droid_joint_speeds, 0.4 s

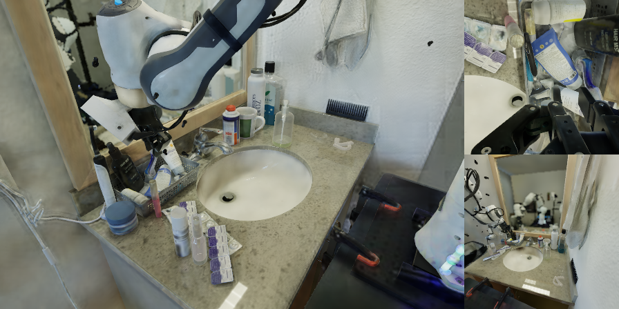R joints 30 29 -5 -102 -23 137 130, 649 254 169, 26 -20 -95, 97 3 26, 26. Camera 119 578 507, 55 -66 -52, -77 -64 -1

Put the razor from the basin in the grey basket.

[0.01, 0.01, -0.01, 0.00, 0.02, 0.00, -0.02, 0.70]
